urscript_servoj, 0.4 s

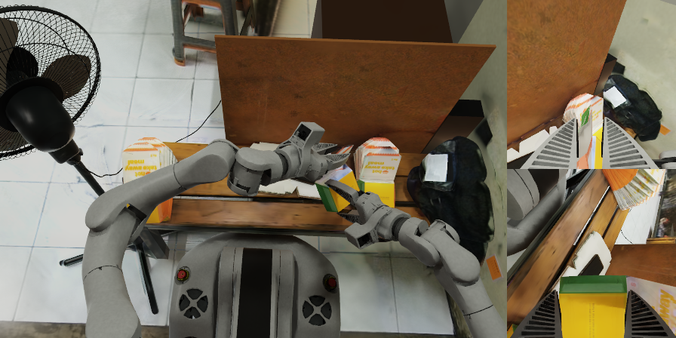R joints -107 -65 30 -129 -19 17 46, 465 -214 217, 57 49 -65, 51 41 76, 95. L joints 8 27 55 -114 -117 48 53, 531 -201 358, 47 -67 -58, -69 -69 23, 34. Camera -17 -9 1348, 44 2 -90, 5 -100 0
servoj([-1.8640, -1.1296, 0.5256, -2.2447, -0.3324, 0.2916, 0.8110]) # right
rq_move(54) # right
servoj([0.1355, 0.4703, 0.9651, -1.9813, -2.0392, 0.8305, 0.9300]) # left
rq_move(183) # left

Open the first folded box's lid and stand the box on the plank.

servoj([-1.8985, -1.0279, 0.5171, -2.1988, -0.4093, 0.4216, 0.6594]) # right
rq_move(57) # right
servoj([0.1157, 0.5861, 0.9437, -1.9188, -2.1679, 0.7798, 0.7908]) # left
rq_move(211) # left
